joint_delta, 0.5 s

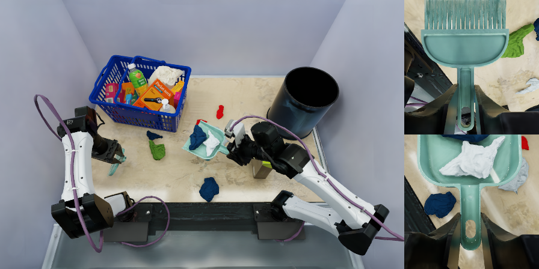R joints 43 51 53 -40 -12 -11, 175 -100 231, 41 68 -61, 86 -51 1, 26. L joints 16 67 66 -84 2 -57, 168 317 192, 8 -1 -100, 95 -29 8, 21. Camera -163 9 978, 48 -1 -88, 0 -100 1

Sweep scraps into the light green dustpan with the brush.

R356485588410480499475 L468479513533467531479
